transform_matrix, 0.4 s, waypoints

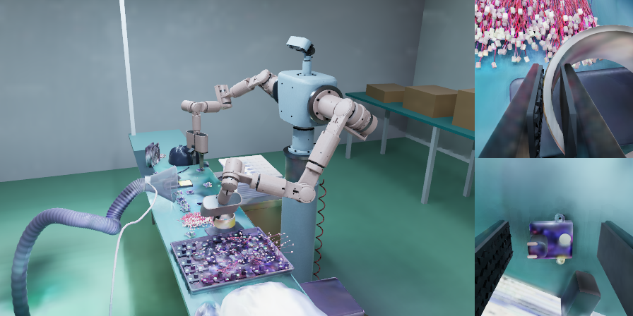R 398 -482 47, 0 0 -100, 44 -90 0, 56. L 503 200 66, -2 -67 -74, -100 2 1, 9. Camera 938 1679 891, -32 -88 -34, -94 34 0
right matrix: 0.898 0.440 0.004 0.398 0.440 -0.898 -0.003 -0.482 0.002 0.004 -1.000 0.047; gripper: 0.056
left matrix: -0.011 -1.000 -0.024 0.503 -0.744 0.025 -0.667 0.200 0.668 0.010 -0.744 0.066; gripper: 0.009

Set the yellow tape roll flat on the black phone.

right matrix: 0.890 0.457 0.003 0.396 0.457 -0.890 -0.003 -0.479 0.002 0.004 -1.000 0.037
left matrix: -0.017 -0.999 -0.030 0.505 -0.745 0.033 -0.666 0.200 0.667 0.011 -0.745 0.055; gripper: 0.000
